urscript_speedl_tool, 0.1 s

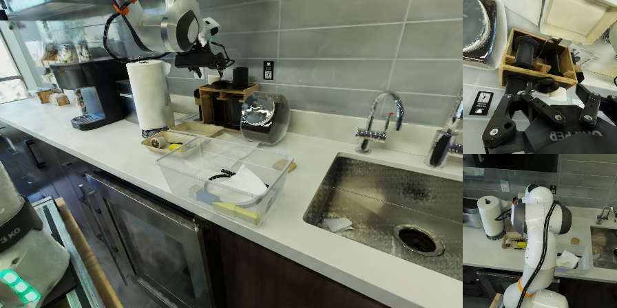R -90 145 954, 17 78 60, -97 0 26, 87. Camera 407, -3 47 88, 100 6 0

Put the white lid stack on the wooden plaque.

speedl(in_tool([-0.102, 0.059, 0.074, -0.03, 0.05, -0.06]), a=5)
rq_move(3)
